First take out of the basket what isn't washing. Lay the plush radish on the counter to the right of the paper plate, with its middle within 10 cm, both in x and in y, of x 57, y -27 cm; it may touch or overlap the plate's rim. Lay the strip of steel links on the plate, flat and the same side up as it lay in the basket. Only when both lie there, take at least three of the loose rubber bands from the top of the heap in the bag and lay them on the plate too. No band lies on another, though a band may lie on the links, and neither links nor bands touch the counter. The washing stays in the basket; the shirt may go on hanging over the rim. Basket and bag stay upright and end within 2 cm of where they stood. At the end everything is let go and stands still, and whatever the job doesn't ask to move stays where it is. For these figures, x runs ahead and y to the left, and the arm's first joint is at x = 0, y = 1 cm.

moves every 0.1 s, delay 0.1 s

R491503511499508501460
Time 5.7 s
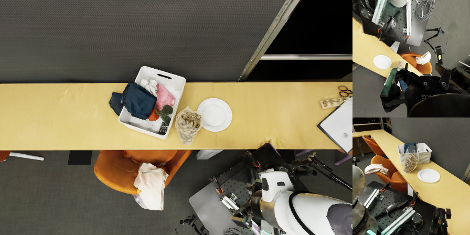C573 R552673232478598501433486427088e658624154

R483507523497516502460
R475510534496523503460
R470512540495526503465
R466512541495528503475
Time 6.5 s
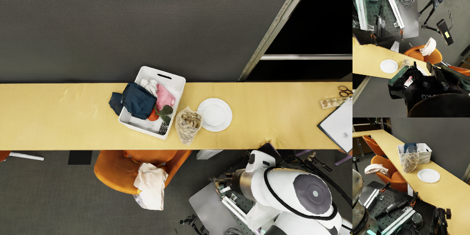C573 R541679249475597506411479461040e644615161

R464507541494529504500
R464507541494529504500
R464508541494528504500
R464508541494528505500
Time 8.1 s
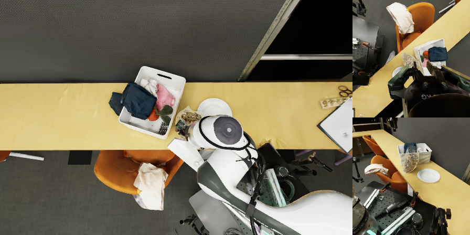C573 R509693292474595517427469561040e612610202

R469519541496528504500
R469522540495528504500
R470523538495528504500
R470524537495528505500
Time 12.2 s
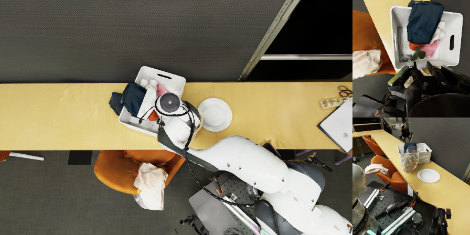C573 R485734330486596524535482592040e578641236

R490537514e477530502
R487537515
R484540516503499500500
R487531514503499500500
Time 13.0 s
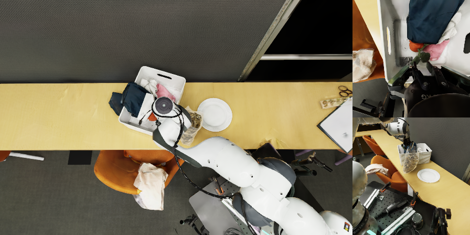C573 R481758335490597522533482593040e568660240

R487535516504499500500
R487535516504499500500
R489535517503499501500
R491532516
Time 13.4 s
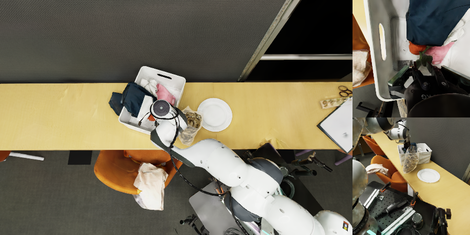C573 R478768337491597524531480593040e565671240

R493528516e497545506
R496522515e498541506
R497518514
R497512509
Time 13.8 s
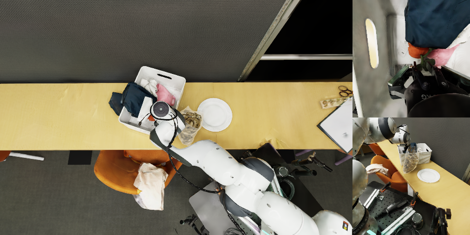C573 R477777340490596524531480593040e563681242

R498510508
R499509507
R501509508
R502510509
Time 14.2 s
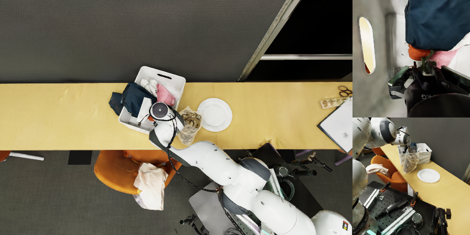C573 R475780341490596525530479593040e563687242

R503511510
R504510510
R504508509
R504505507
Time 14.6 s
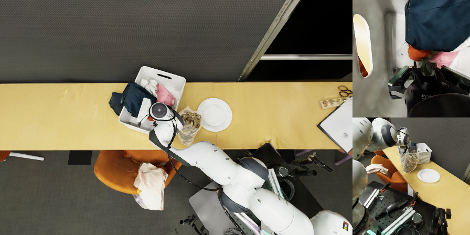C573 R475782341490596525529479593040e564691243

R504503506500503500500
R505502506500503500500e502509502
R505502506500503500500
R505502506
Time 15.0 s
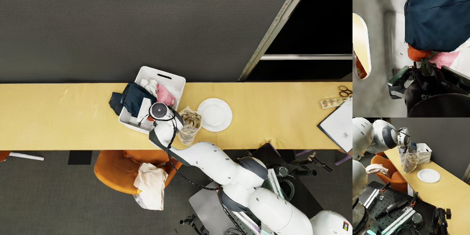C573 R475782342490596525530479593040e564694243

R503502503
hold
hold
hold
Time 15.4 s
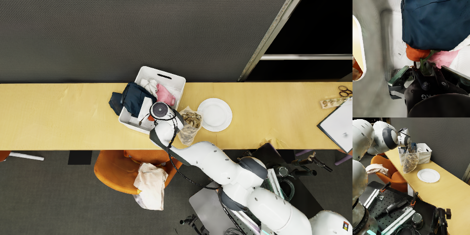C573 R476783343490596525531479593040e565695244

hold
hold
R500499499500500500460
R500499499500500500460
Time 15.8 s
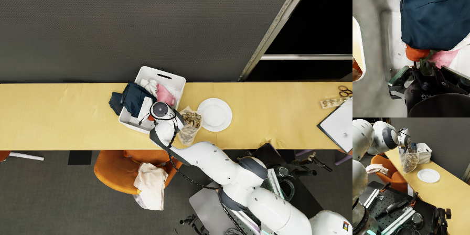C573 R476783343490596526531479593040e565695244

R500500499500500500462
R499500498499500500472
R499504495499500500480
R500505495498500500484
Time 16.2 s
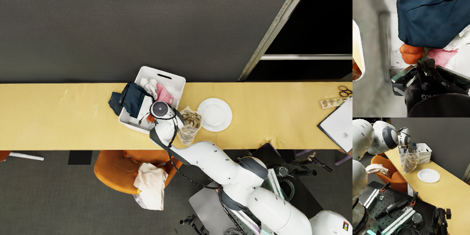C573 R476781345490596527532478592016e565695244

R500506495498500500485
R500506495498500500486
R500506495499500500486
R500506495
R500506495
R500506495
R500506495
R500506495
R500506495
R500506495
R500506495
R500493494
R501481494
R502468493
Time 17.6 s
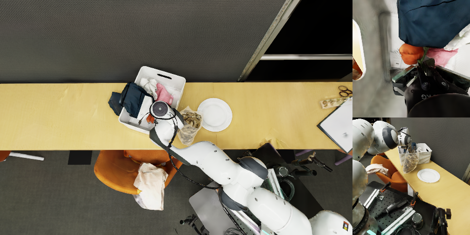C573 R476781344490596526532478592014e565694244

R503455494
R506440496
R508428496
R511421496
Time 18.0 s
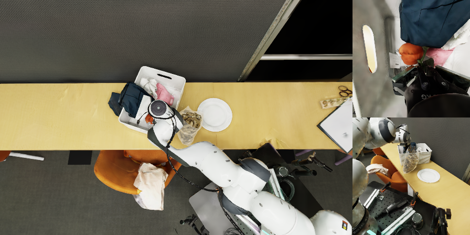C573 R475773342491596525533479592013e563685242

R512417495
R515416494
R518417495e506436478
R522416496e509440478
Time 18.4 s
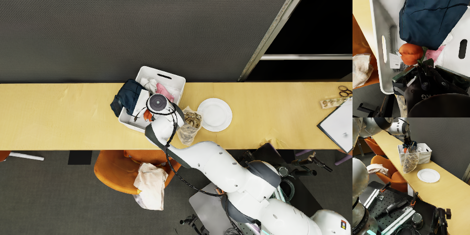C573 R476754340490596525533480592013e563670238

R525414497
R527413499
R529413500
R541420503
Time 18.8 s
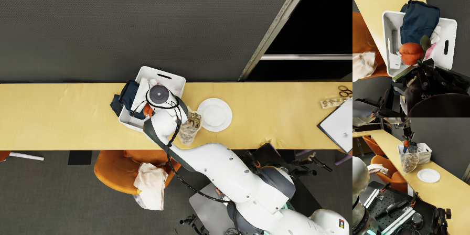C573 R480731340490596526533479592013e565656233

R552428505
R559448506
R562465505501498500490
R562478504
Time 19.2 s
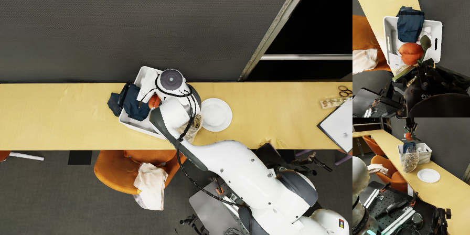C573 R491712342489596525534480592013e571644231

R547486502502498500490
R546489502503498500490
R547490504504497500490
R552490506505497500490
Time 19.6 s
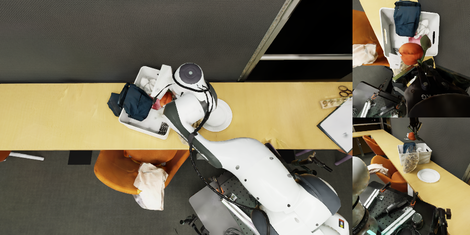C573 R504710343489597523534482592013e577636228

R544489505505498500490
R546488505504498501490
R548488505504497501490
R553488507505497501490
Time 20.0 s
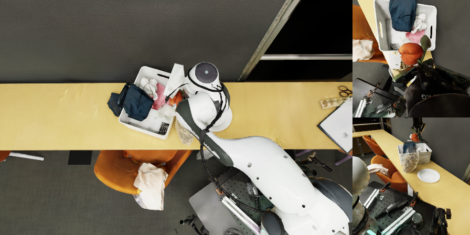C573 R516710345489596524535481592013e582630226

R544488506504497501490
R545488506504498501490
R547488506504497501490
R552488508505497501490
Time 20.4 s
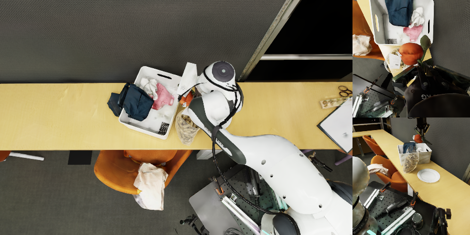C573 R528711346488596525535481592013e588626225

R544488508505497500490
R545490507505498501490
R546493507505498501490
R550495507505497501490
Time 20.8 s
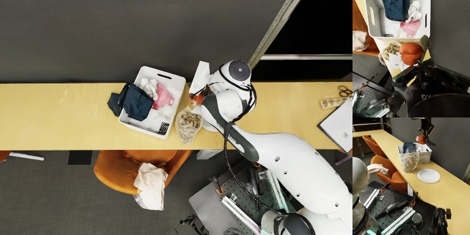C573 R539711348487596526535480592013e593623224

R542494506505497501490
R543497506505497501490
R543499505505497501490
R547503505505497502490
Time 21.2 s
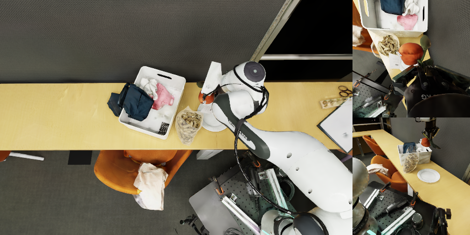C573 R551713349487596527535479591013e597620223

R538500505504498502490
R538503504504498502490
R537506504504498502490
R541510504505498503490
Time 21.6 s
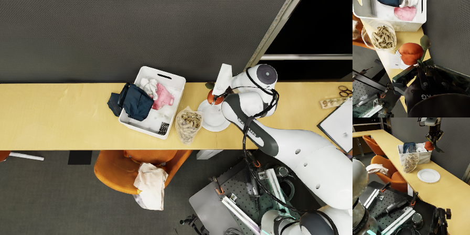C573 R563718350487595527535479591012e601619223

R534506504505498502490
R534509504505498502490
R533511503505497502490
R535516502505497503490
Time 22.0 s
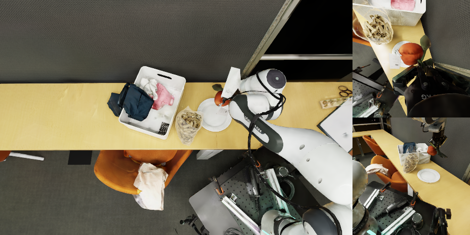C573 R573725350486595528535479591012e602619224

R529511503505497502490
R530513504505498502490
R530516505505498501490
R533521505505498501490
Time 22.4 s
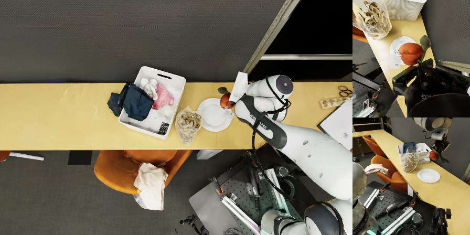C573 R581732348484595528535479591012e604619226

R529516507505498500490
R531518507505498500490
R531519508505498500490
R535523508506498500490
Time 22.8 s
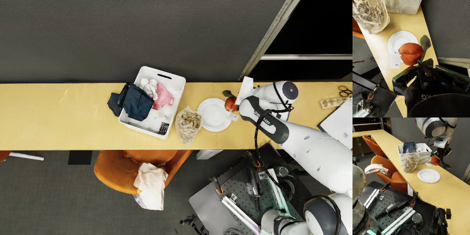C573 R589740347482594529536479591012e605620228

R530517509505498499490
R532519508505498499490
R532520509505498499490
R535523508505498499490
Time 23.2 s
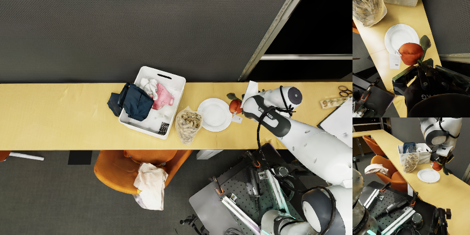C573 R597748347481594530536479591012e606622233

R531518509505498499490
R533519509505499499490
R533520509505499499490
R537523509505498499490
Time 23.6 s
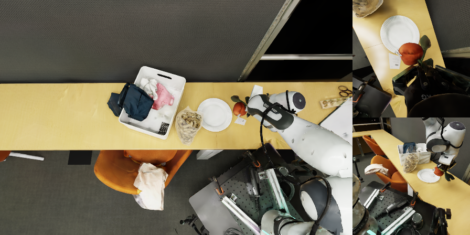C573 R605757346480593531536478591012e608625237

R531518510505498498490
R532520511505498498490
R531522513505499498490
R531524513505499499490
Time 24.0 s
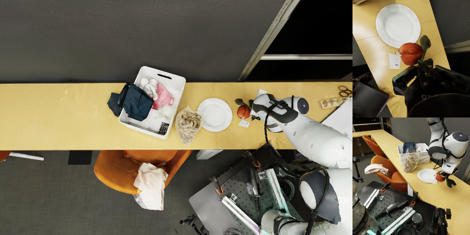C573 R613765344479593531536478590012e610628242

R529522514504499498490
R524520514504498498490
R519517515504498497490
R514514515504498498490
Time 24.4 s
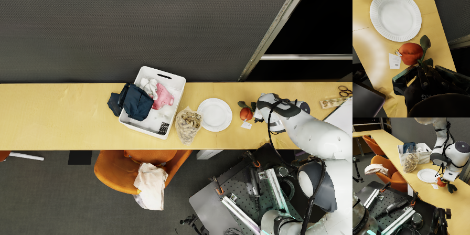C573 R619773344478592532537478590012e613632247

R512509515504499497490
R511506515504499497490
R510504514504499497490
R510504514504499497490
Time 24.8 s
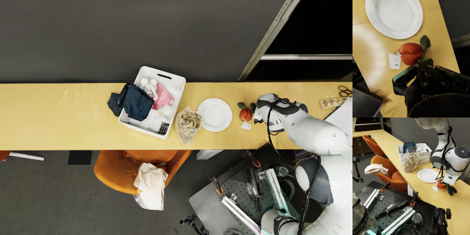C573 R620778344478592532537478590012e613635250

R511504513504499497490
R511504513504499497490
R511504513504499498490
R511502512504499498490
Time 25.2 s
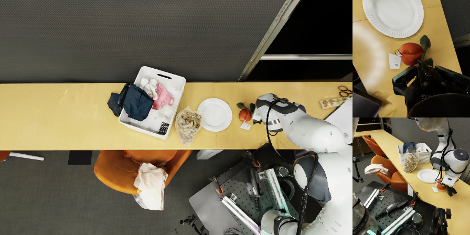C573 R620781344478592532537477590012e613637252

R511500512503499498490
R511500511503499497490
R510500510502499497490
R510500509502499497490
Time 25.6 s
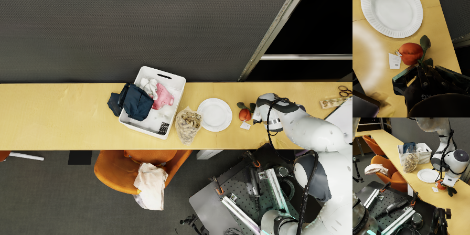C573 R621781345478592533537476590012e614638253

R510500509502499497490
R509500508502499497490
R507500506
R504499504
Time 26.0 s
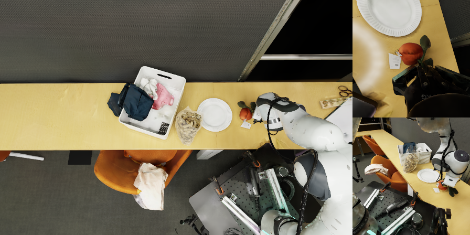C573 R622782347479592535536474590012e614639253

R502499501
hold
R499498499
R499498499
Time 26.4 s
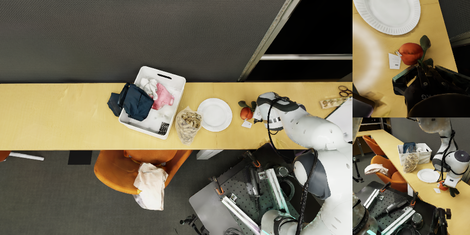C573 R623782348480592535536473590012e615639254

R499498499
R499498499
R499498499
R499498499
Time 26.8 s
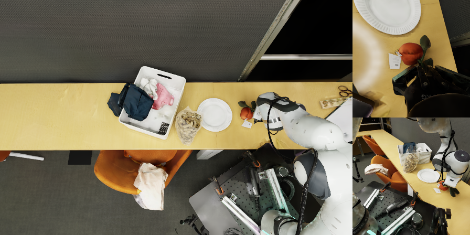C573 R623782348480592535535473590012e615639254

R499498499
R499498499
R499498499
R499498499
R499498499
R499499499
R499499499
R499499498
R499499498
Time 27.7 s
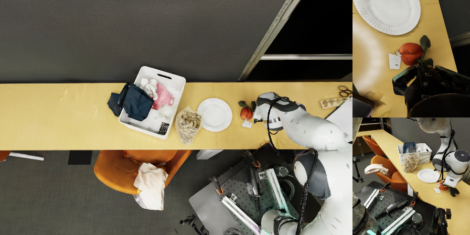C573 R623782348480592535535473590012e615639254

R499499498500499501540
R499499498500499501540
R499500498500499501540
R499500498500499501540
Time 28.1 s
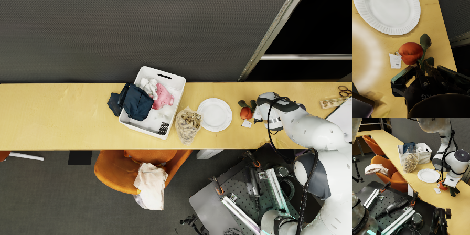C573 R623781348480592535535473590028e615639254

R499500499500499500540
R499500500500499500540
R499500500500499500536
R500500500500500500526
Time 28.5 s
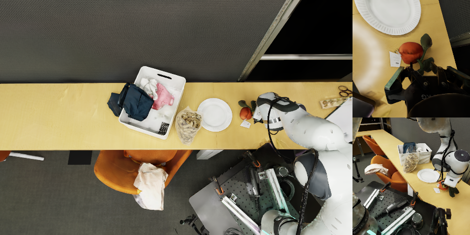C573 R623781347480592535535473590062e615639254

R500500500500500500517
R501500500500500500507
hold
hold
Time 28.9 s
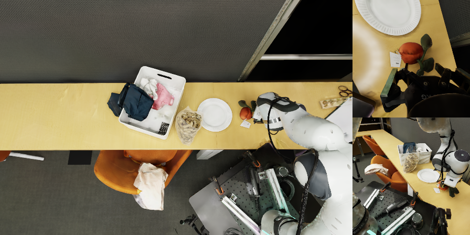C573 R623781347480592535535474590088e615638253

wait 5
R503483494499499500500
R505466488
R501448485498499499500
R493437483497500499500
R476432486496500499500
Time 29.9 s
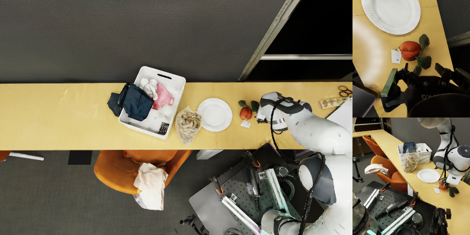C573 R625774346480592533532474591088e615633249

R462433488496500500500
R452438493496500499500
R448442497496501499500
R447445501496501499500
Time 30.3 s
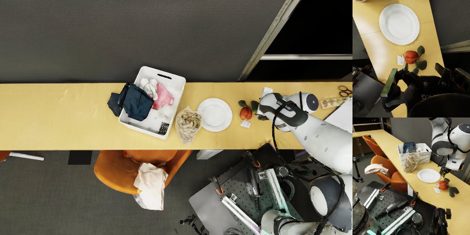C573 R615754344480593529529477593088e613623236

R448447504496501499500
R449447507497501499500
R449445511497501498500
R448444514498501498500
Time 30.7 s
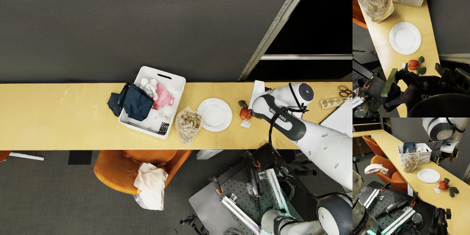C573 R599739343480595525527481594088e612618227

R447443516498501498500
R447443517498501498500
R447444517498501498500
R462460515499502498500
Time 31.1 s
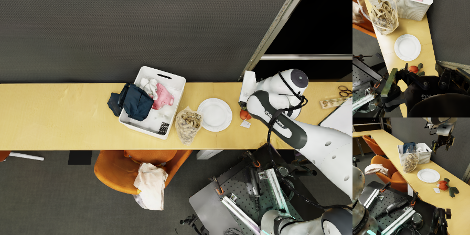C573 R584723345480596521525484595088e611616223

R477476514500502498500
R490490511500503498500
R497497510500503498500
R497499510501502498500
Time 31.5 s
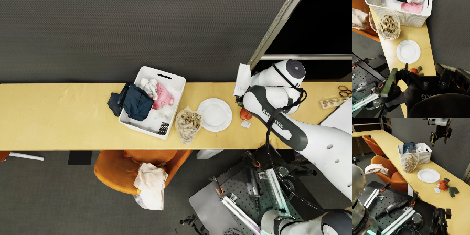C573 R577715346480596520525486596088e610616222

R495498511501502498500
R494499510501502498500
R495500508
R497501505
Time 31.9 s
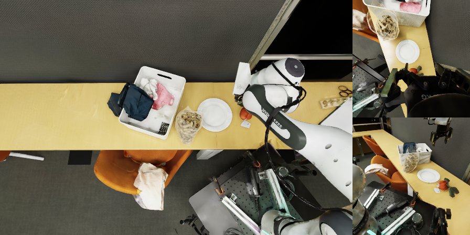C573 R577714348481596520527485595088e610616223

R500501503
hold
R502499499
R501499498
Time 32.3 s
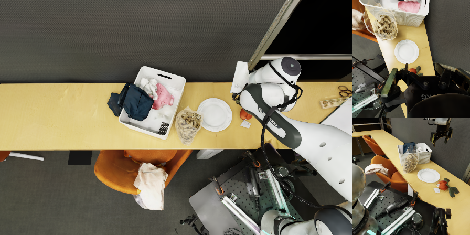C573 R576715349483596521527484595088e608617224

R500499498
R499499498
R499499498
R499499498
R499499498
R499499498
R499499498
R499499498
R499499498
R500499498
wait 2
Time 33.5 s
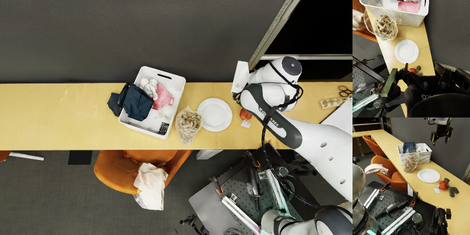C573 R577715349483596521527485595088e608617224

R500501498
R500502498
hold
R500503501500501500500e498501502
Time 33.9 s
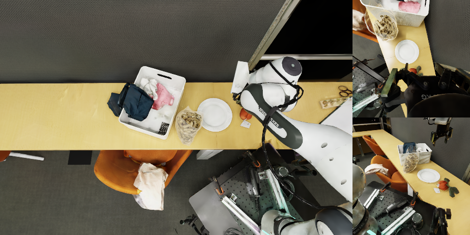C573 R576715349483596520527485595088e608617223

R499508505497504501500e490506507
R495515510494509502500e477514515
R489522518492515502500e461524523
R479526528491520502500e443537529
